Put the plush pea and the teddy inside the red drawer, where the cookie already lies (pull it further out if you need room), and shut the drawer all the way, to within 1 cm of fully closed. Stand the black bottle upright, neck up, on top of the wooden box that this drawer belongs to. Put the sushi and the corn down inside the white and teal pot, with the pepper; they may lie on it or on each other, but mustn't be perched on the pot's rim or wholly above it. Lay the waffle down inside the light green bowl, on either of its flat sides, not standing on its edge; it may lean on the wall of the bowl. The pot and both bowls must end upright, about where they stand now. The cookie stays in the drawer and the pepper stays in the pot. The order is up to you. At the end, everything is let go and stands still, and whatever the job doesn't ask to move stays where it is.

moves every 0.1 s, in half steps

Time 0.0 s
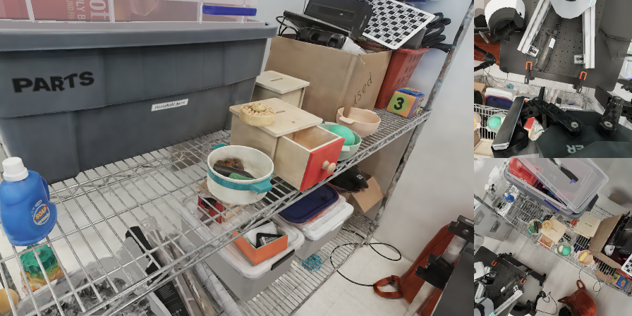C530 R579504289513599497443505418088e662407219

R495506514500500500472
R490512529500502502472
R480524554502504504475
R476532578502506504485
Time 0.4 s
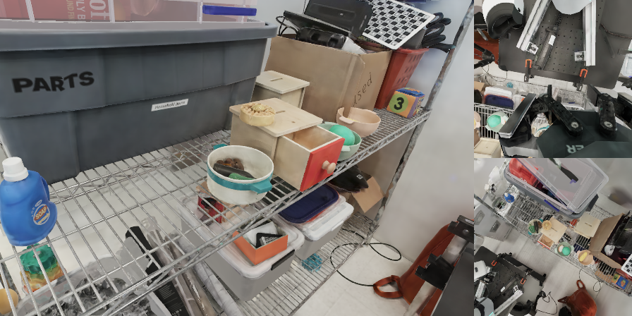C530 R577506292511599498442504419063e659406221

R475536590502506504494
R474538598502506502500
R470538603502504502500
R468536605502504502500
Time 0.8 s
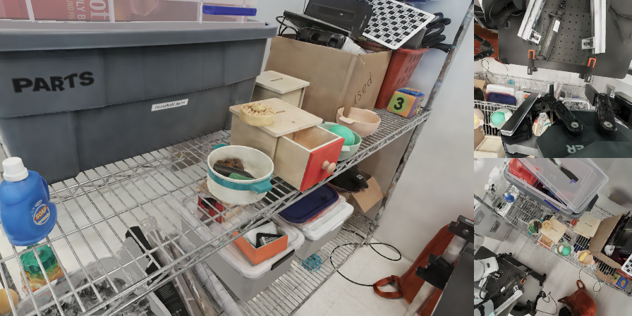C530 R573512303508600499438504421060e651401228

R476526582
R476526582502502500500
R475528588502502502500
R472532598504502504500
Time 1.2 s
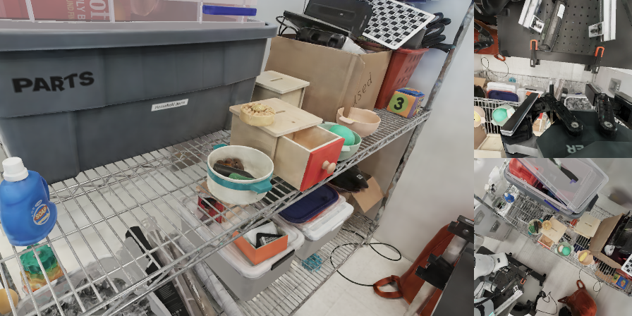C530 R569516313506600499436504423060e642398237

R480524580
R480528584502502502500
R477530588
R472534598504502502500
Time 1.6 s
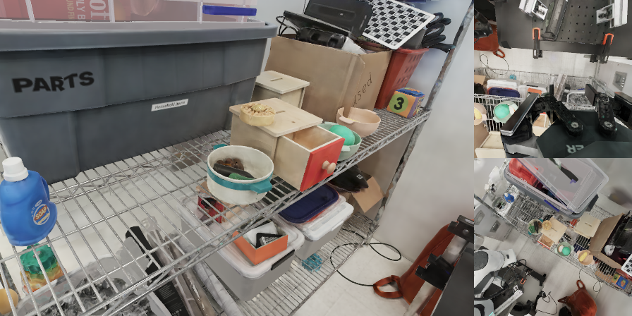C530 R566520323504600500435503424060e634397245

R478526580
R478530584502502502500
R477532588504502502500
R474536598504502504500
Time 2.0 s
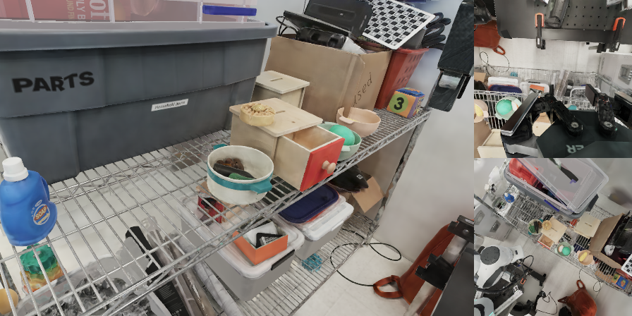C530 R563525333503600501433503426060e627398254

R480528580
R478532582502502504500
R473534586
R469538595502502506500
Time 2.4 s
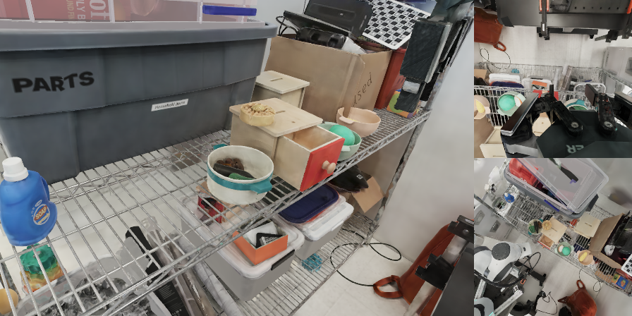C530 R560530343502600503432503427060e620399262

R474530576
R472536578502502506500
R470538583502504506500
R467540593502504506500
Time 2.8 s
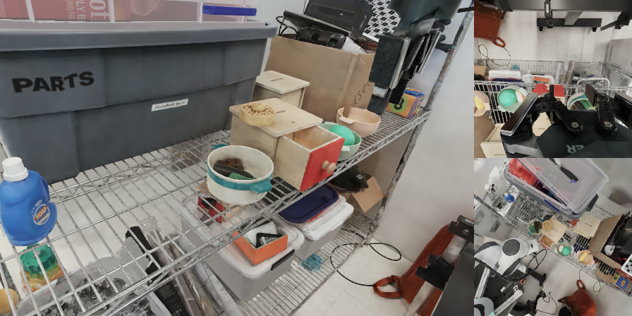C530 R557535352500600504430503429060e614403271

R474530574
R474534578500502506500
R470538583502502506500
R467542593503504508500
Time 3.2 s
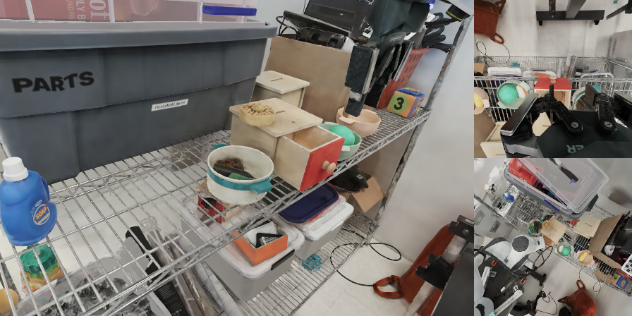C530 R553540362499600504428502430060e609407278

R474534576502502506500
R476534574502502506500
R477530568
R477526566502502506500
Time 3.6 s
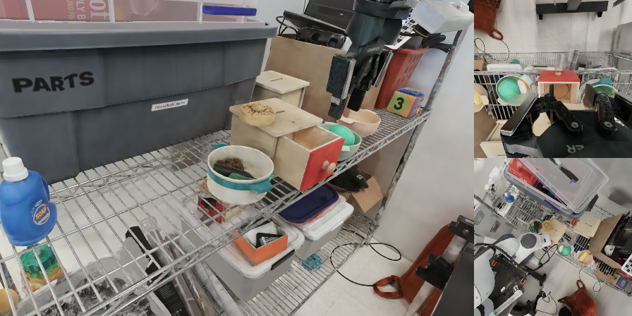C530 R551545370497600505427502432060e605412285

R477524560502502506500
R480522554
R483516545
R485512539
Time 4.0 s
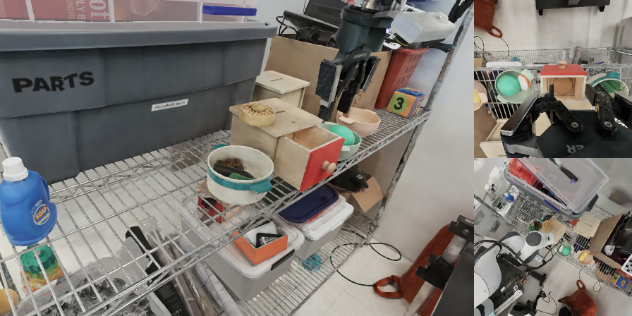C530 R549549376497600506426502433060e602416289

R485510535
R486508531
R486508531500500506500
R488508529
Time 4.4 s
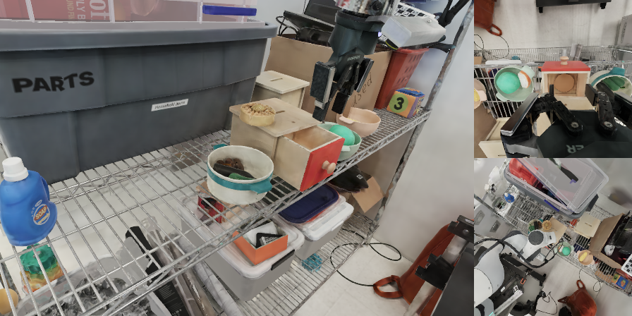C530 R548550379496600506426501433060e601418291

R490506527
R492504523
R491500517
R491498515
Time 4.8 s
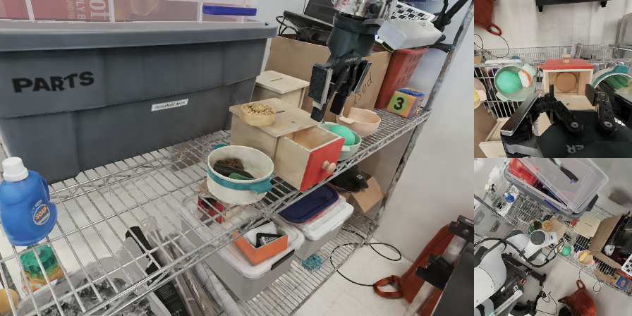C530 R547551380496600506426501433060e600420293

R491498513
R493496511
R495498510
R496500506
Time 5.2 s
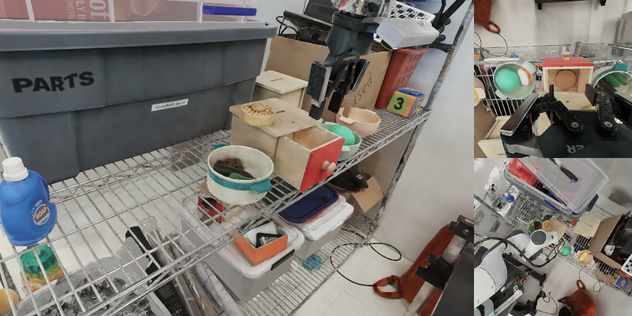C530 R547551382494600506426500433060e601420293

R498500504
hold
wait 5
R500516498
R498530498
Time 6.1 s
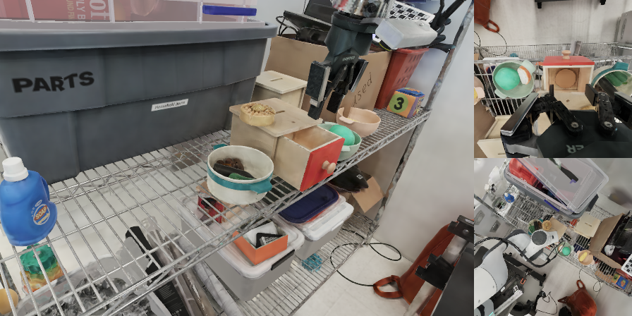C530 R546551382494600506426500433060e600421294

R496560498
R494582498
R494582498
R498574496
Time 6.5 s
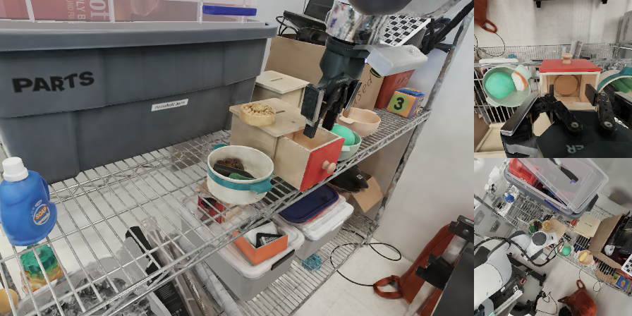C530 R546562381494600506426500433060e598425297

R502562494
R511538487
R519518481
R517504483
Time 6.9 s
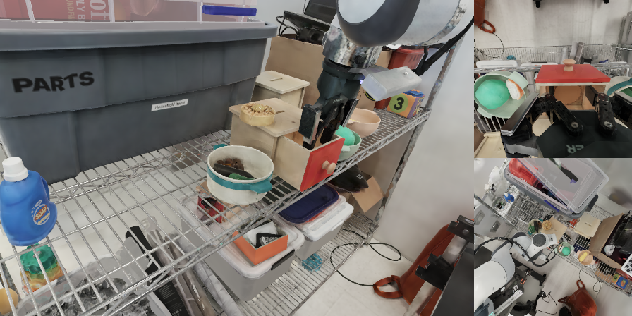C530 R547569380494600506426500433060e596428299

R520496476
R522492472
R524488470
R522486468
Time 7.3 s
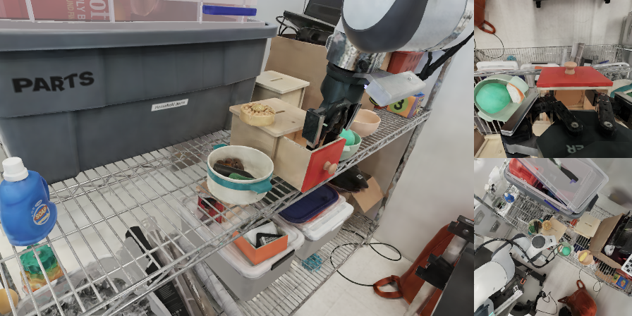C530 R548570379494600507426500433060e597428299

R524484468
R523484466
R525484466
R524484468
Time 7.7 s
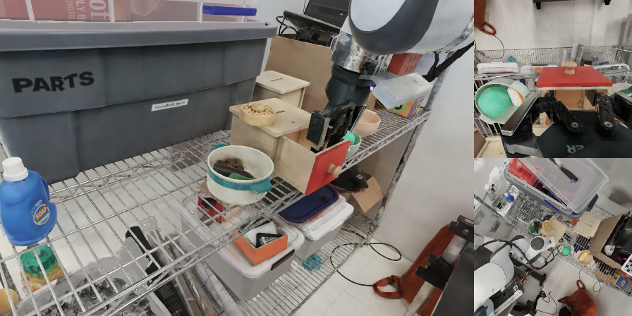C530 R550570377494600507426500433060e597427299

R520484472
R516484477
R512484479
R511486481
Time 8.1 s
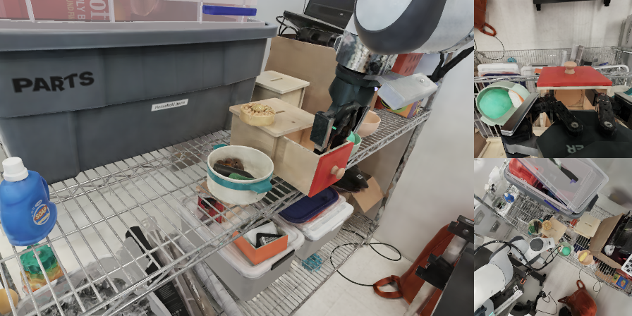C530 R551569376494600507426500433060e598425298

R509486483
R507490487
R504494494
hold
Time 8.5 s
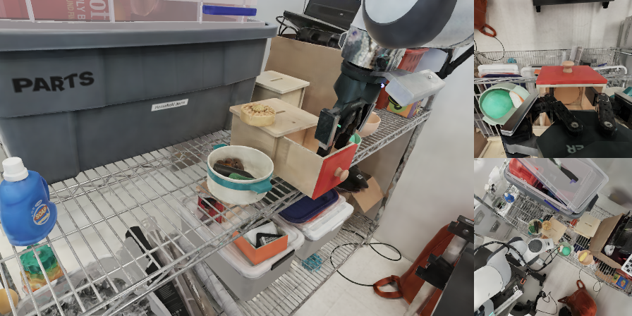C530 R552567374494600507426500433060e599423296

hold
R500506502
R500506502
R500506502
R500506502
R500506502
R500506502
R500506502
R500506502
R500504502
R500504502
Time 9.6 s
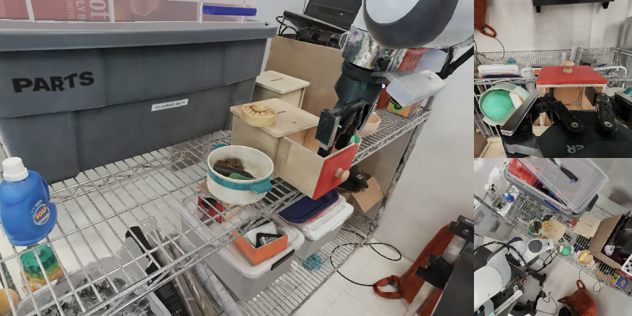C530 R553568373494600506426500433060e599423296

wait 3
R496500502
R496498502
R496498502
R494482506
R491466509
R491444515498514500500
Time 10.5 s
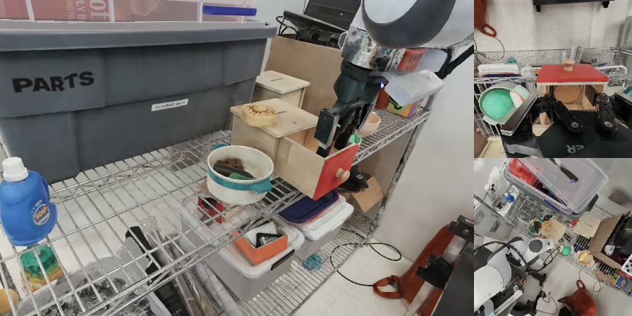C530 R552567375494600507426500433060e599423296

R493424515496526500500
R504426520496542500500
R512436523496550498500
R518454525494556498500
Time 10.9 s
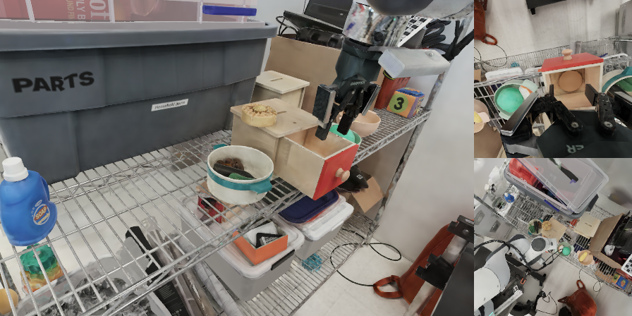C530 R552559379493600506416497447060e601421295

R520470525494558498500
R520478527494558498510
R520482529494558496510
R518486531494558496508
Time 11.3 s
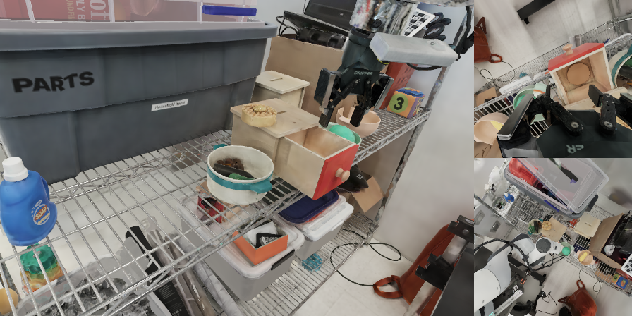C530 R556556383494600504404496471070e601421295

R517488533494558496500
R515492535496558496500
R515494537496558496500
R515496539494560496500
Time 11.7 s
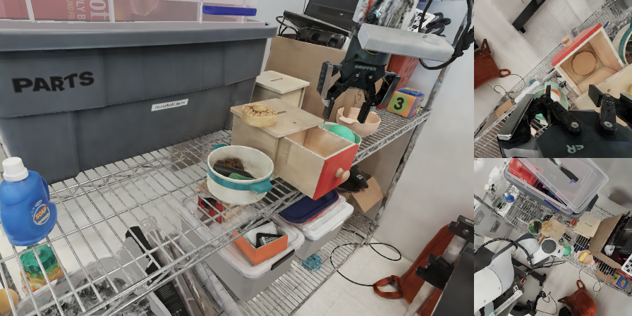C530 R559555388495600503400495498070e600423296

R517498541494560496500
R518500545494558496500
R520502547496558496500
R520504551496558496500
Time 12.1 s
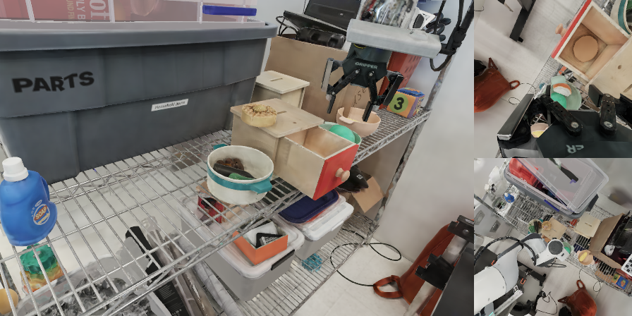C530 R563556394495600501404495526070e599426299

R520506551496560496500
R520510555494560496500
R522512556494558496500
R523516562494558494500
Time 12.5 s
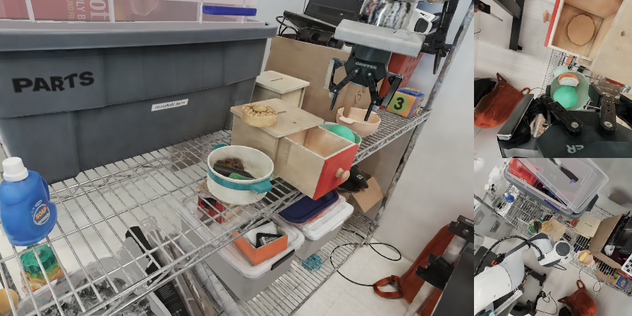C530 R567558401495600500414496551070e597431302

R525518562494556494500
R518514551496544496500
R514514547498536496500
R511512539498532496500
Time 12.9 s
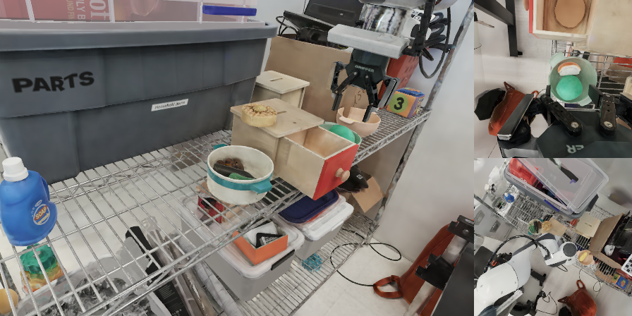C530 R571561408496600499426498568070e597437307

R509508535496530496500
R508506531496526496500
R508504529498522496500
R506500524498518498500
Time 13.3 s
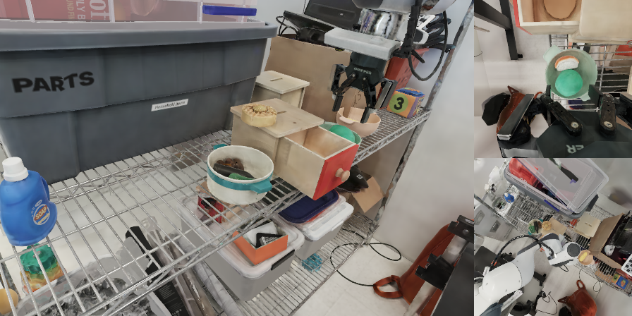C530 R572563412496600498433499575070e596441309

R504500520498516498500
R503500518498516498500
R506500520498518496500
R505498518498516496500
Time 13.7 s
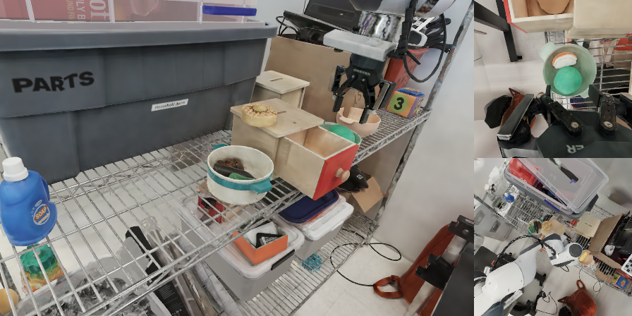C530 R573564414496600498437499578070e597443311

R503496514498512496500
R501494510500510496500
R500492506500508496500
R498492504500508498500
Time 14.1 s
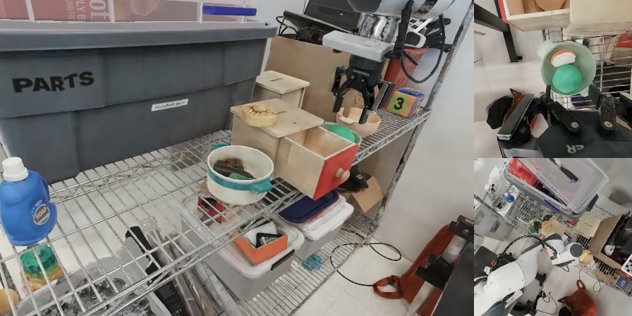C530 R573565415496600498439499579070e597445311

R500490504500506498500
R500492502
R500494500
hold
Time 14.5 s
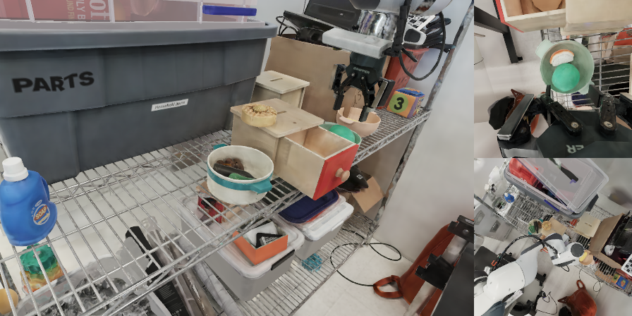C530 R573564416496600498441500581070e597445311

hold
hold
hold
hold
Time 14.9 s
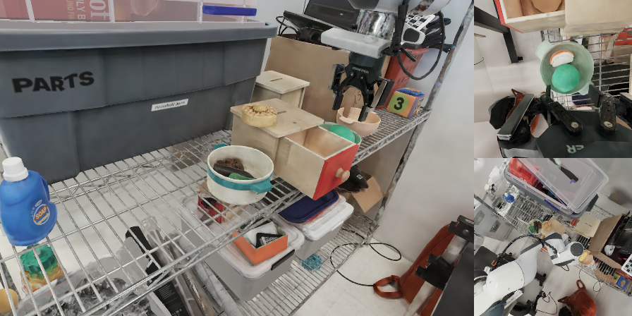C530 R573563415497600498441500581070e596445311

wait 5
R496516500
R492530501
R488550503
R484562505
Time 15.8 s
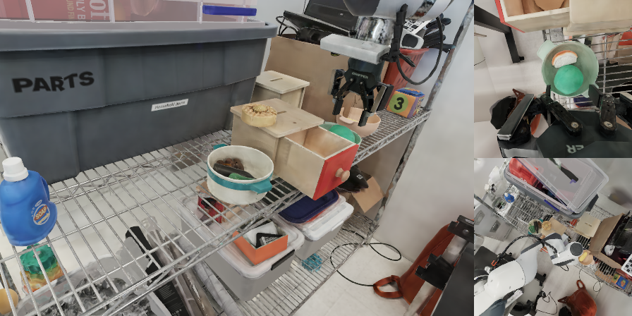C530 R574567414498600496441502581070e596446312

R483552511
R483548513
R485544515
R487532515
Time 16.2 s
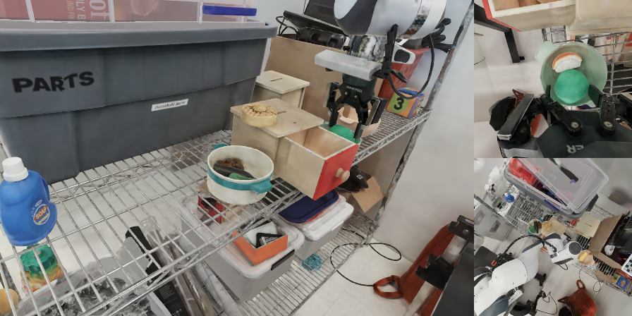C530 R573574414499600496440503580070e594451313

R487530515
R487528515
R487526515502502506500
R489524513502502506500
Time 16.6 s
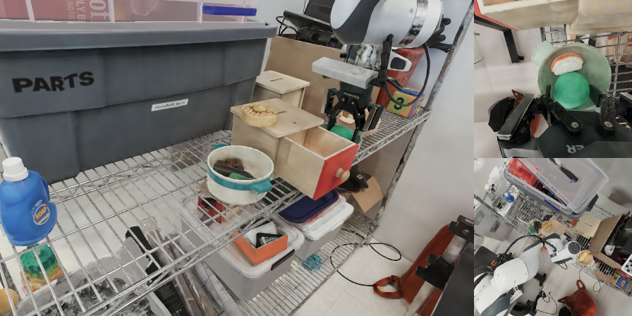C530 R572578414500600496440503580070e594454314

R491524513502502506500
R491522513502502506500
R491522513504502506500
R491520513504502506500
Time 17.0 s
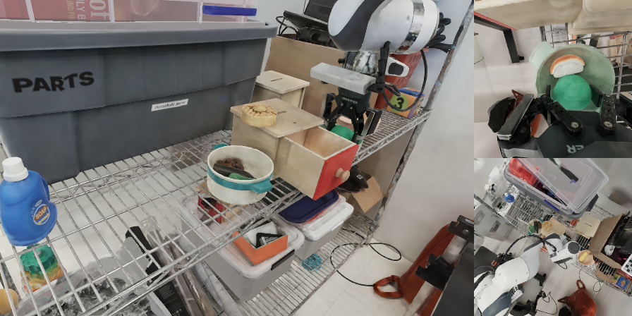C530 R573581413500600496440504580070e594455314

R491516513504502506500
R491510513502504506500
R491506513502504506500
R491504513503502508500
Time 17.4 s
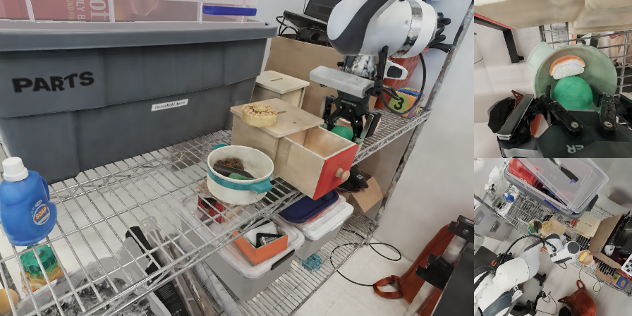C530 R573582413500600496440504580070e593456314

R491502513503502508500
R491502513502502506500
R493502511502502506460
R495502508502500504460
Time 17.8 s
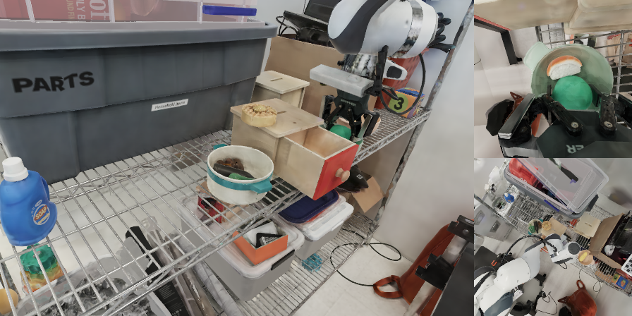C530 R572582415498600497441502581062e594456315

R496504504502500502460
R498504502502498500460
R500504500500498500460
R500502498500498500460
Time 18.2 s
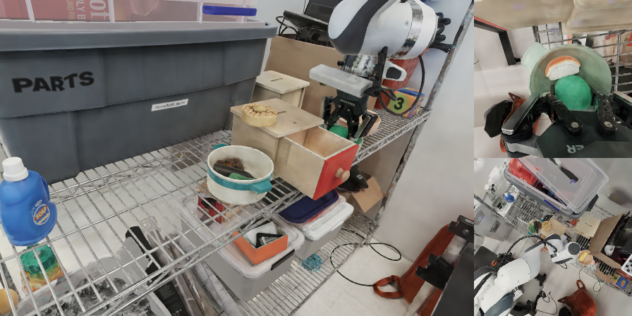C530 R571582415497600497442500581056e595457315

R500502498500498500460
hold
hold
hold
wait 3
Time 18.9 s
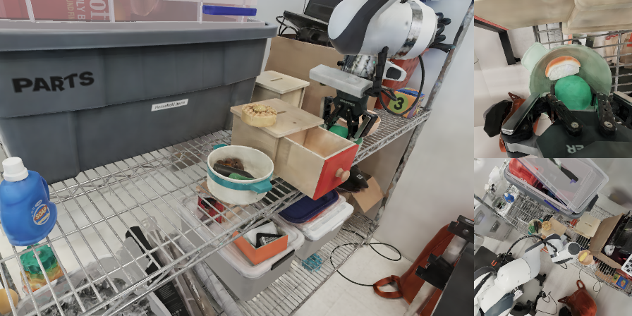C530 R571582415497600497441500581056e595457315

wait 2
R502486496
R502472496
R504450494
R504430494
R502406496500494500490
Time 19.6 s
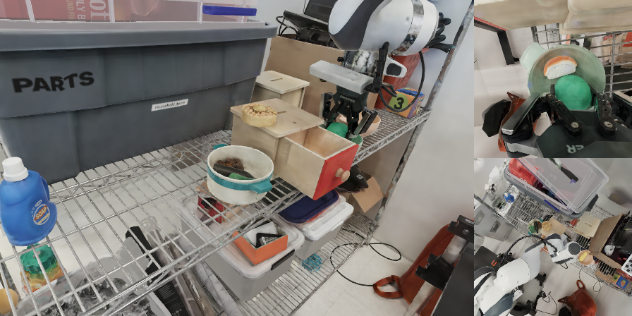C530 R570579417496600499441499580056e595455315

R504390494498488498490
R499378490498474498490
R497372488500462496490
R488390479500452496490
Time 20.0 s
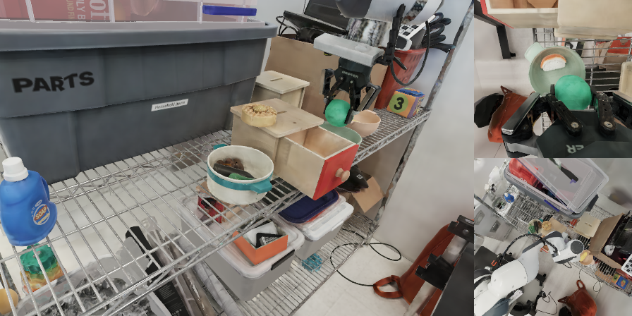C530 R568565420494600501431495572056e596449313

R481410465500448494490
R476436454500446494490
R474452446502444494490
R471460442502444494490
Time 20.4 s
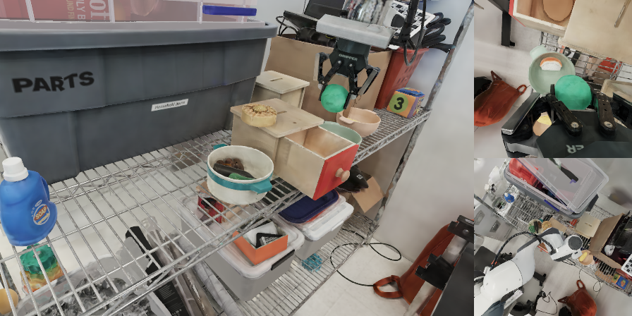C530 R562557417495600502414494550056e596443310

R472462446504444496490
R472464446506444496490
R474464448506444496490
R478466444506444496490
